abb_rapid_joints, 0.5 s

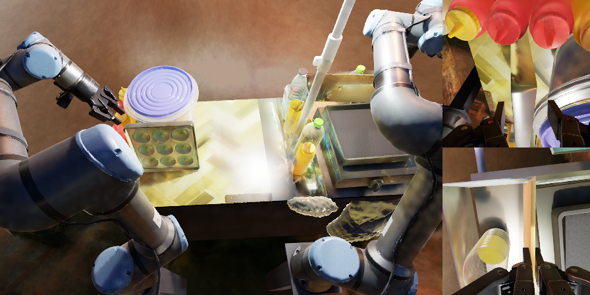R joints -110 -124 -59 -86 90 74, 645 -670 230, 0 0 -100, -100 8 0, 5. L joints -58 -98 -89 -111 71 -58, 474 333 278, -20 -51 -84, 97 -1 -22, 47. Camera -85 -7 984, 51 0 -86, -5 -100 -2
T_ROB_R: MoveAbsJ [-109.5,-124.3,-59.4,-86.2,89.9,74.3], vmax, fine, tool0;
T_ROB_R: g_MoveTo 5.2;
T_ROB_L: MoveAbsJ [-58.4,-97.8,-88.8,-110.6,71.3,-57.5], vmax, fine, tool0;
T_ROB_L: g_MoveTo 47.5;

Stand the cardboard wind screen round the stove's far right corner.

T_ROB_R: MoveAbsJ [-109.5,-125.6,-66.1,-78.1,89.9,74.3], vmax, fine, tool0;
T_ROB_R: g_MoveTo 0.4;
T_ROB_L: g_MoveTo 47.8;
